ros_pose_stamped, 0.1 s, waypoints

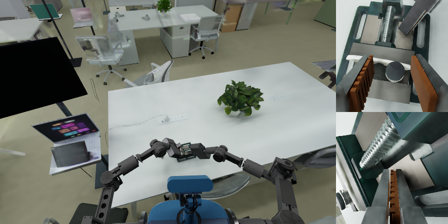R 515 -100 40, 32 63 -71, -31 -63 -71, 0. L 509 -24 93, 25 -59 -77, -92 -38 0, 28. Camera -41 78 1137, 67 -2 -75, -3 -100 0
right_pose: {position: {x: 0.5150, y: -0.0995, z: 0.0401}, orientation: {x: -0.899, y: 0.212, z: -0.089, w: 0.373}}
right_gripper: {position: 0.0000}
left_pose: {position: {x: 0.5089, y: -0.0236, z: 0.0931}, orientation: {x: 0.782, y: -0.521, z: 0.283, w: 0.191}}
left_gripper: {position: 0.0284}

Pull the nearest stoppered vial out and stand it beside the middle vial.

right_pose: {position: {x: 0.5152, y: -0.1001, z: 0.0401}, orientation: {x: -0.900, y: 0.213, z: -0.089, w: 0.371}}
left_pose: {position: {x: 0.5076, y: -0.0243, z: 0.0855}, orientation: {x: 0.782, y: -0.522, z: 0.283, w: 0.191}}
left_gripper: {position: 0.0267}
